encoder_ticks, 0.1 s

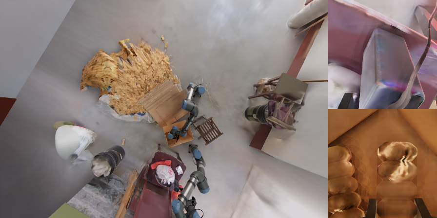R joints -21 -143 -59 -74 115 262, 299 249 38, -42 7 -91, 24 97 -4, 32. L joints 120 -71 26 -242 97 29, 297 761 577, 30 4 -95, 2 100 5, 72. Camera 536 -86 1701, 0 -4 -100, -100 -8 0
1812,418,1381,1209,3352,5027,32,3410,1244,2348,-702,3146,2380,72

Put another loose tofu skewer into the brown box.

1812,416,1381,1210,3353,5027,32,3410,1244,2348,-702,3146,2380,72
